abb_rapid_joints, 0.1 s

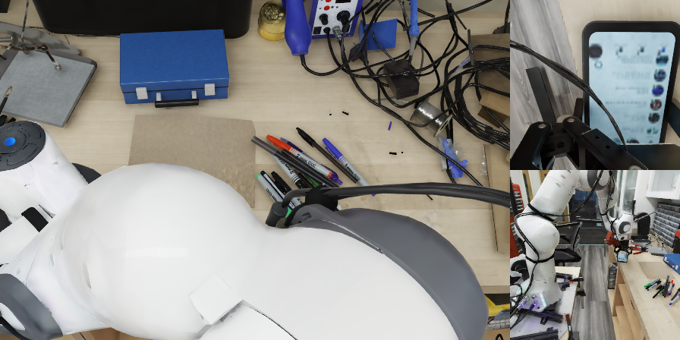R joints 41 37 1 -107 -1 145 145, 474 425 8, 0 0 -100, 98 -22 0, 79. Camera 143 215 847, 52 -7 -85, -3 -100 6
MoveAbsJ [40.9,37.0,1.1,-106.8,-1.2,144.8,145.0], vmax, fine, tool0;
g_MoveTo 79.2;

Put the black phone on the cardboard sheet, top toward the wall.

MoveAbsJ [38.0,30.0,2.4,-107.3,-1.5,137.9,134.1], vmax, fine, tool0;
g_MoveTo 39.2;
